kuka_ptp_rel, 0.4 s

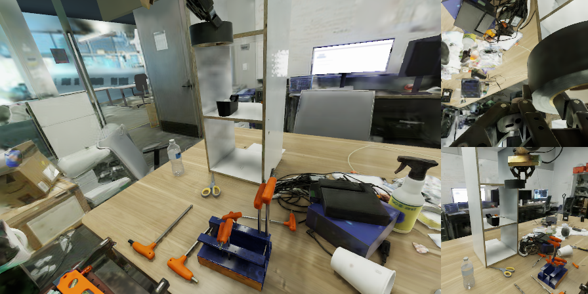R joints 19 -12 -8 -109 -39 119 65, 610 -12 628, 47 -44 -77, 67 74 -1, 31. Camera 126 -340 534, 73 53 -43, 55 -83 -9

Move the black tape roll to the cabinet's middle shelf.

PTP_REL {A1 -3.41, A2 5.14, A3 -1.38, A4 -8.88, A5 -6.55, A6 12.86, A7 8.71}
GRIP(0.0)
